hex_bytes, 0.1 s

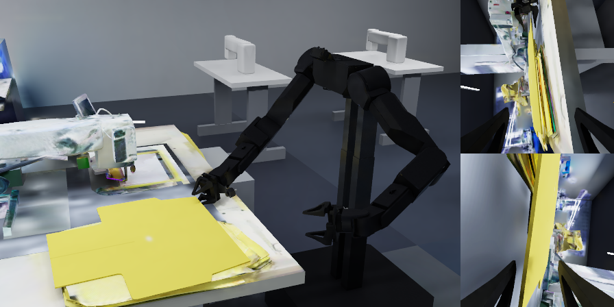R -122 770 1636, -61 24 -75, -14 -97 -19, 47. L 244 747 1407, -94 16 30, 16 99 -4, 73. Base. Camera 811, 0 34 94, 100 0 0

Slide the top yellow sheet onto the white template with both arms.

80380E8228008008008D880080080080080080041E800800800
